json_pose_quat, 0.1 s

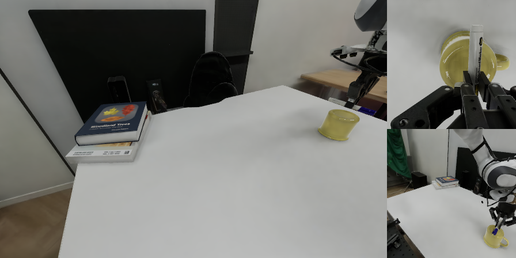R 516 -248 127, 0 1 -100, 6 -100 -1, 15. Camera 298 447 377, 75 -33 -58, -42 -91 -2
{"arm": {"position": [0.516, -0.248, 0.127], "rotation": [0.006, -1.000, -0.030, 0.000], "gripper": 0.015}}

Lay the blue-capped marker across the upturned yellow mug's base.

{"arm": {"position": [0.513, -0.246, 0.127], "rotation": [0.000, -1.000, -0.009, 0.001], "gripper": 0.000}}
